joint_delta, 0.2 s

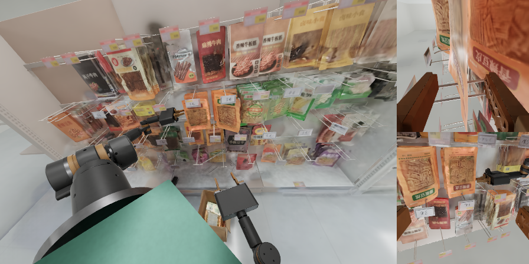R joints 111 -126 43 59 76 -9 -92, 378 271 799, 45 89 5, -89 45 -1, 72. L joints -93 -37 77 -53 22 -79 112, 522 739 912, 79 -61 9, 61 79 1, 31. Base. Head 49 43. Camera 126 40 1356, 45 64 -62, 73 -66 -16

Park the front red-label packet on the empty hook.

L494497506491503513498499 B500500500
